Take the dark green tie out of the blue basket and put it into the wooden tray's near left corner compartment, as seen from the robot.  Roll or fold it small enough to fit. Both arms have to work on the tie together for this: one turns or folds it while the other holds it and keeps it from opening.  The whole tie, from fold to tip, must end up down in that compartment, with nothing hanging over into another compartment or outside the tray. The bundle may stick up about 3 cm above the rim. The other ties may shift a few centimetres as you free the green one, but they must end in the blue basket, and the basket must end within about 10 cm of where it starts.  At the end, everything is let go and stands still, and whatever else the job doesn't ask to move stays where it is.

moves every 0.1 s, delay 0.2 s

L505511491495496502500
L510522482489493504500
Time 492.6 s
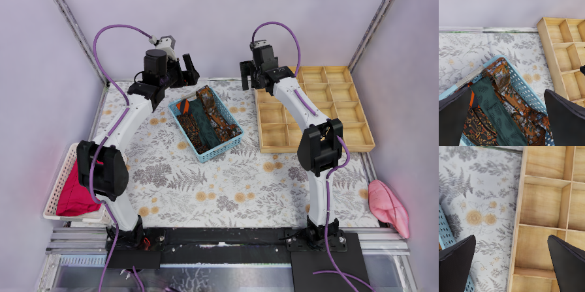C560 R530692433494563578599493514083 L466672423532539586593469479084

L509523481489492504500
L512528476487491505500
L509531474485488506500
L504525479488488505500
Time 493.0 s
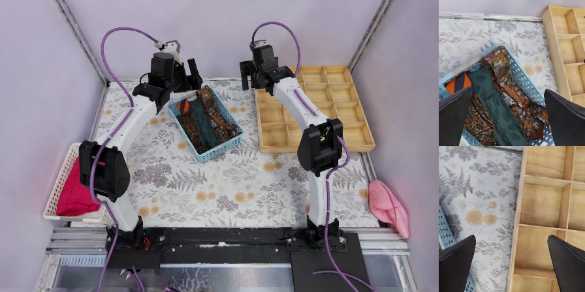C560 R530692433494563578599493514083 L470677419529546584594470484084

L505528477486487506500
L505531476485486507500
L503528480487487506500
L506527478487487506500
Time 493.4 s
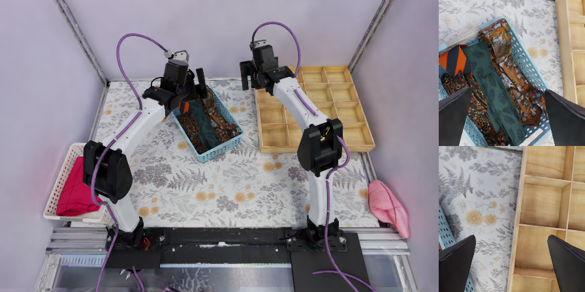C560 R530692433494563578599493514083 L474685412520558579596473495084

L507522478487486506500
L505514483491487505500
L508516481490487506492
L507519478489486506492
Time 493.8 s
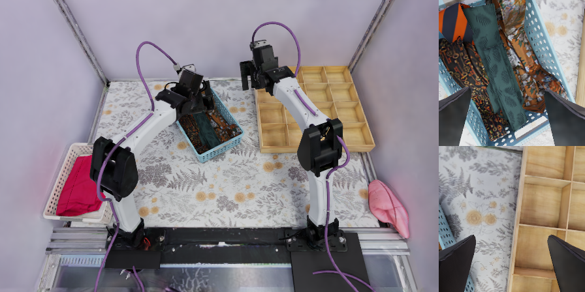C560 R530692433494563578599493514083 L477697404509571570598480508084

L505514483491487506494
L506517481490487506489
L505517481490487506489
L505516481490487506492
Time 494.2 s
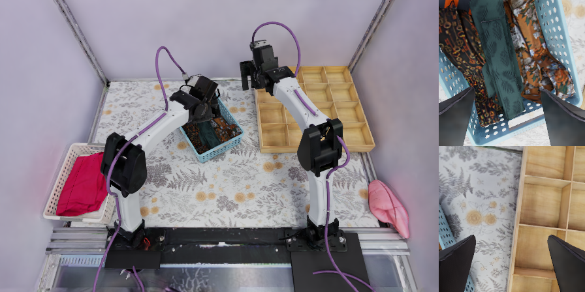C560 R530692433494563578599493514083 L481705398500579561597486518075

L502509486493490505500
L500506487495491505489
L499503490496492505489
L500502492497492505492
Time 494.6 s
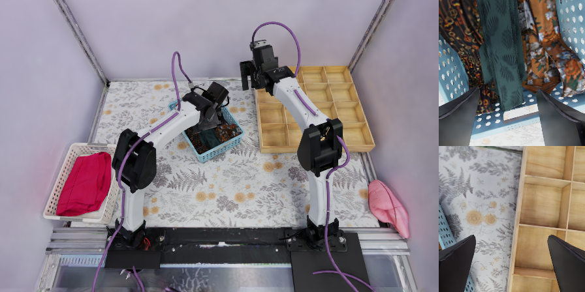C560 R530692433494563578599493514083 L484712393492586551596493528064

L502502493497494504500
L500502493498494504500
L499500494498495504500
L500499495499495504500
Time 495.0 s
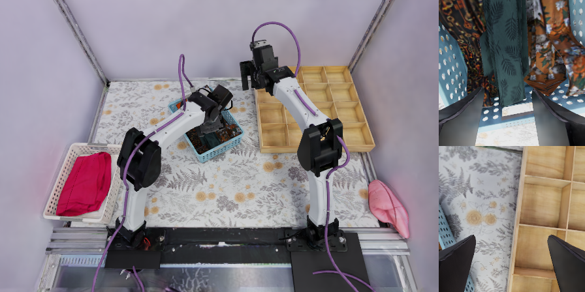C560 R530692433494563578599493514083 L485715390488588546594496533055

L501499495499496504500
L501499495499496504500
L499497497500497504500
L498494499501497504500
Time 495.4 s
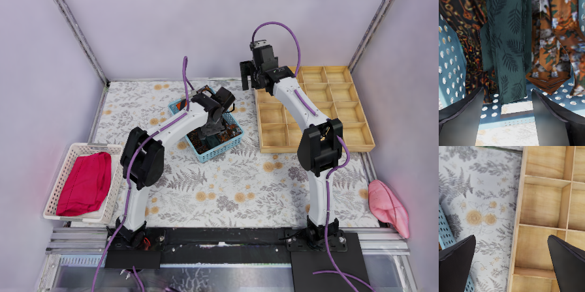C560 R530692433494563578599493514083 L486717388485590542593499536055

L497492501502498503500
L497492501502498503500
L498492502502498503500
L498492502502498503500
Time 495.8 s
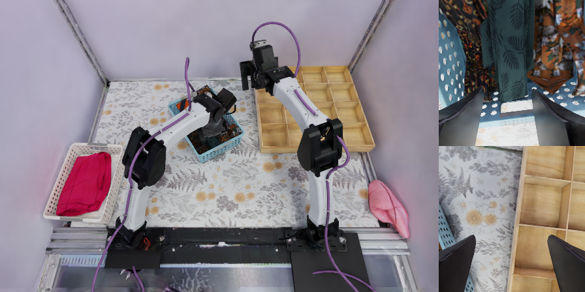C560 R530692433494563578599493514083 L486718387484590541593500537055

L498493502502499503500
L497497500
L497500499
hold
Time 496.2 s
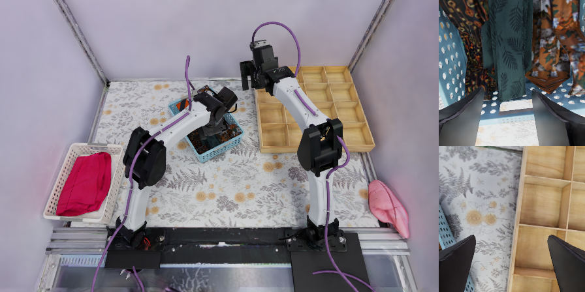C560 R530692433494563578599493514083 L486716388482589542593500538055

hold
hold
hold
hold
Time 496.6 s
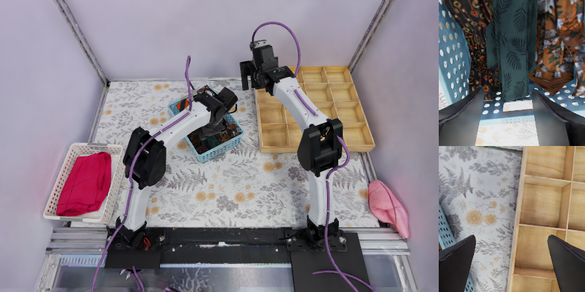C560 R530692433494563578599493514083 L485716387481589542592502538055

L504511500500499499500
L507522500500497499500
L508530500500497499500
L508536500
L504535500
L502531501
L501521502
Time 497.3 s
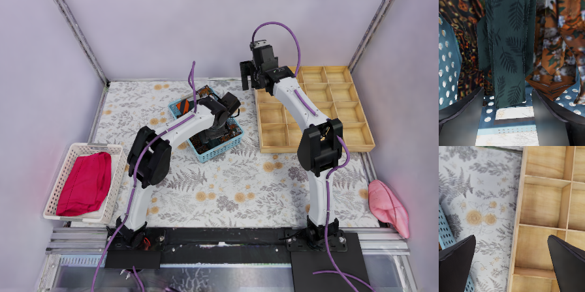C560 R530692433494563578599493514083 L487723387480589541592503540055

L500513502
L500508502501499499470
L500506501501499500470
L499507499500499500479
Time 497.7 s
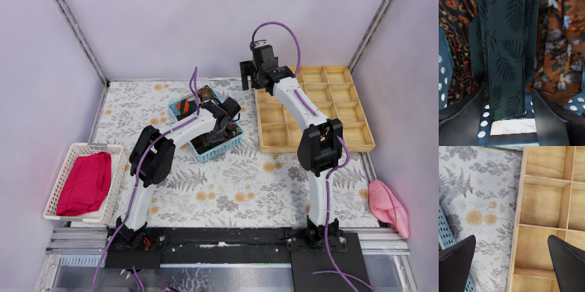C560 R530692433494563578599493514083 L488728387480589541591502540050

L498507499500499500485
L498506499500500501485
L498505499500500501485
L497494499
